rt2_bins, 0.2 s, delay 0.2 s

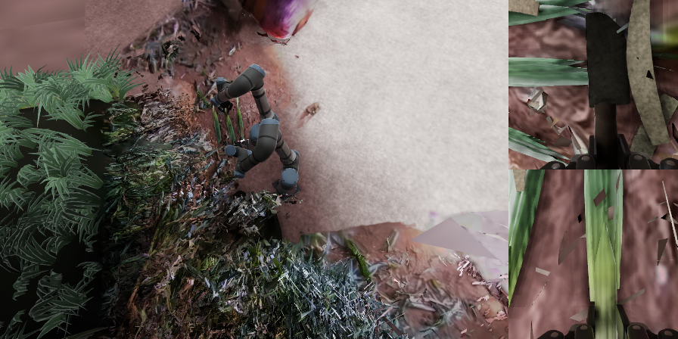R 52 -632 32, 11 35 -93, 95 -30 0, 22. L 219 -312 58, -12 -49 -86, 29 81 -50, 22. Camera 555 643 1993, -20 -33 -92, -85 52 0

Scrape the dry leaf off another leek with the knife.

0 128 128 128 128 128 128 255 133 142 134 128 128 128 255
